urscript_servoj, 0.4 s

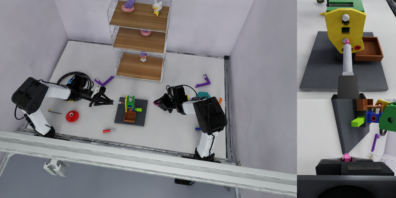R joints 28 99 42 14 -33 58, 311 -130 62, 28 76 -58, 12 58 81, 17. L joints -23 94 37 12 57 38, 257 137 96, 2 -91 -41, -100 -3 1, 20. Camera -390 -180 1202, 53 7 -84, 15 -99 1
servoj([0.4888, 1.7332, 0.7340, 0.2429, -0.5697, 1.0078]) # right
rq_move(212) # right
servoj([-0.4062, 1.6348, 0.6515, 0.2073, 0.9939, 0.6660]) # left
rq_move(202) # left

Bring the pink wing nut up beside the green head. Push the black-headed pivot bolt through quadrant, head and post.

servoj([0.5127, 1.7975, 0.7037, 0.6527, -0.7470, 0.8650]) # right
rq_move(255) # right
servoj([-0.4055, 1.6325, 0.6522, 0.2198, 0.9990, 0.6604]) # left
rq_move(255) # left
